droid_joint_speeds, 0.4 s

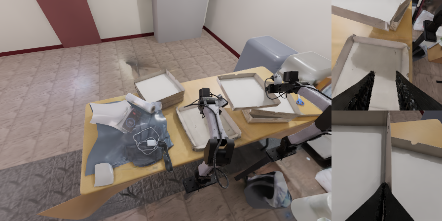R joints -15 84 73 -34 -4 -4, 404 -408 221, 69 -12 -71, -17 -98 0, 3. L joints -18 89 87 -62 41 53, 297 98 254, 10 -72 -69, -99 -15 1, 40. Camera -122 567 950, 60 -18 -78, -30 -95 0

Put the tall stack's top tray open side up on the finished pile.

[-0.42, -0.01, -0.02, -0.02, -0.17, -0.18, 1.00, 0.08, 0.09, 0.16, -0.15, 0.05, 0.11, 0.57]
